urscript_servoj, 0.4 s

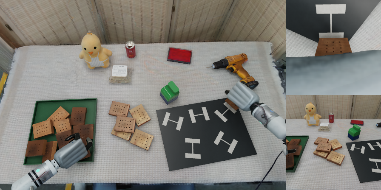R joints 42 -72 -3 -48 -101 46 -7, 522 -432 115, 17 -19 -97, 79 62 1, 65, tips -21 85 135, -30 139 150, -37 81 95, -41 87 70, -53 92 57. L joints -42 -76 23 -82 95 72 63, 357 263 82, 50 19 -85, 34 -94 -1, 82, tips 0 76 138, 12 148 148, 23 82 97, 37 84 82, 59 86 88. Camera 197 -27 902, 41 1 -91, -3 -100 -2
servoj([0.7354, -1.2615, -0.0542, -0.8377, -1.7628, 0.8008, -0.1216]) # right
rq_move(94) # right
set_thumb([-0.021, 0.085, 0.135]) # right
set_index([-0.030, 0.139, 0.150]) # right
set_middle([-0.037, 0.081, 0.095]) # right
set_ring([-0.041, 0.087, 0.070]) # right
set_little([-0.053, 0.092, 0.057]) # right
servoj([-0.7331, -1.3271, 0.4027, -1.4388, 1.6553, 1.2612, 1.1008]) # left
rq_move(53) # left
set_thumb([0.000, 0.076, 0.138]) # left
set_index([0.012, 0.148, 0.148]) # left
set_middle([0.023, 0.082, 0.097]) # left
set_ring([0.037, 0.084, 0.082]) # left
set_little([0.059, 0.086, 0.088]) # left

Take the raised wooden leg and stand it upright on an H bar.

servoj([0.7228, -1.2886, -0.0542, -0.8146, -1.7600, 0.8053, -0.1396]) # right
rq_move(205) # right
servoj([-0.7156, -1.3392, 0.4113, -1.4072, 1.6782, 1.2809, 1.1089]) # left
rq_move(38) # left
set_thumb([0.000, 0.077, 0.138]) # left
set_index([0.012, 0.147, 0.148]) # left
